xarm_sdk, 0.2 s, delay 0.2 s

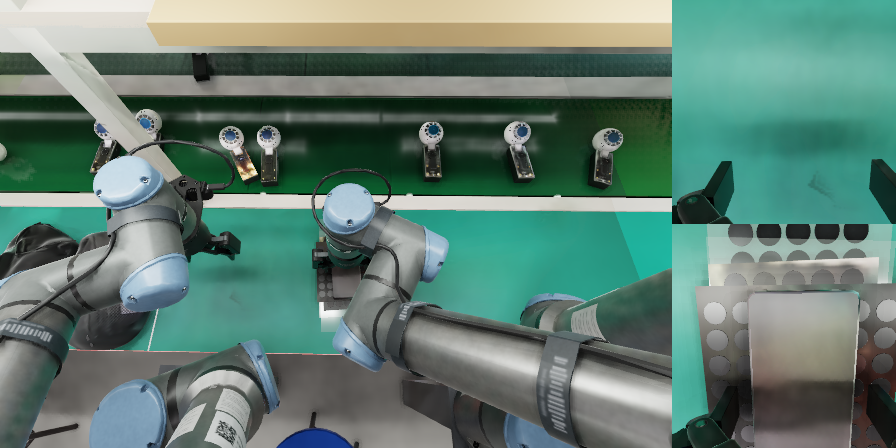R 296 -11 25, 0 0 -100, 7 -100 0, 85. L 294 279 94, 0 0 -100, 7 -100 0, 88. Camera 79 0 758, 41 2 -91, 2 -100 -1
right.set_servo_cartesian([295.8, -11.1, 24.9, 179.8, 0.0, 3.8])
right.set_gripper_position(821)
left.set_servo_cartesian([294.4, 278.5, 93.5, -179.9, -0.1, 3.8])
left.set_gripper_position(850)

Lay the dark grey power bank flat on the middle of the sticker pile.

right.set_servo_cartesian([296.3, -17.5, 88.8, 179.8, 0.0, 3.9])
right.set_gripper_position(815)
left.set_servo_cartesian([294.4, 278.6, 93.3, -179.9, -0.1, 3.7])
left.set_gripper_position(849)
